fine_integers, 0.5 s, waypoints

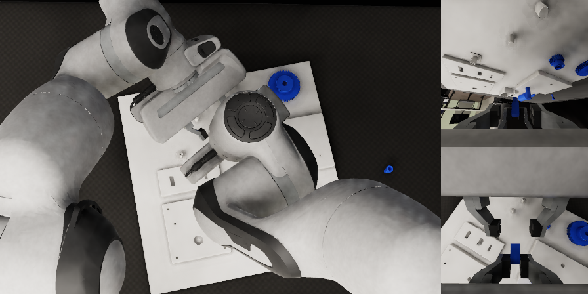R 509 19 95, 10 8 -99, 64 -77 0, 11. L 542 47 96, -64 -53 -55, 64 -77 0, 39. Camera 276 35 1121, 21 0 -98, 0 -100 0
50864,1892,9518,-29073,-10606,-1932,1112,54201,4689,9550,23661,8589,-12737,3904

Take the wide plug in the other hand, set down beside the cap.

50850,1885,9507,-29067,-10617,-1932,0,52916,3699,8834,23555,8499,-12724,3137
